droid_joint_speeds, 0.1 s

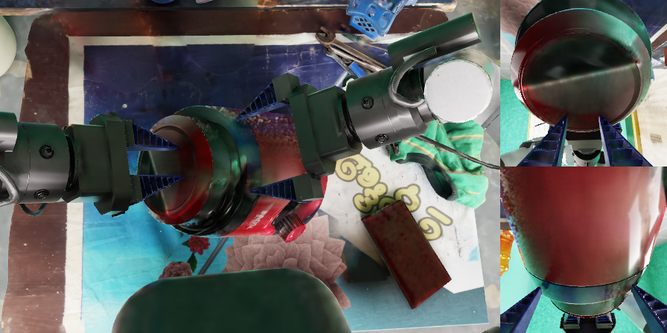R joints -55 -83 45 -112 -136 57 22, 311 -88 268, -6 76 -65, -100 -8 0, 103. L joints -35 48 -7 -128 95 80 -66, 302 18 286, 6 -78 -62, 100 7 0, 39. Camera 148 -13 977, 20 -10 -98, -10 -99 8

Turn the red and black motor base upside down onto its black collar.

[0.10, -0.15, -0.12, 0.11, -0.18, 0.18, -0.19, 0.00, 0.25, 0.00, 0.15, 0.03, 0.11, -0.04, 0.22, 0.62]
